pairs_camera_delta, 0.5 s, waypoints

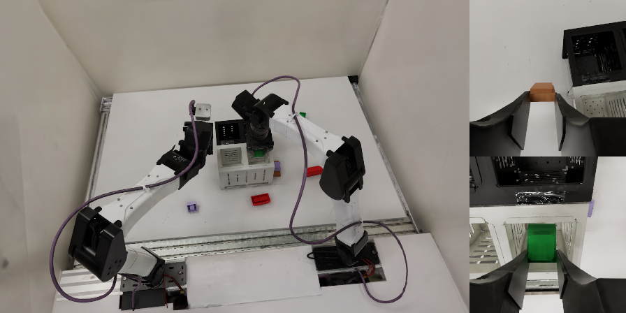R 79 -18 973, 2 26 97, 100 -9 1, 31. L -109 -57 930, -1 -51 86, 100 4 4, 31. Camera 966, -2 -53 -85

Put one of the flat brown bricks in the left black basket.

R: position x=+2 y=+29 z=+23 rotation rx=-9.8 ry=+0.1 rz=-1.1 grip=-10 | L: position x=+0 y=+0 z=+0 grip=-11
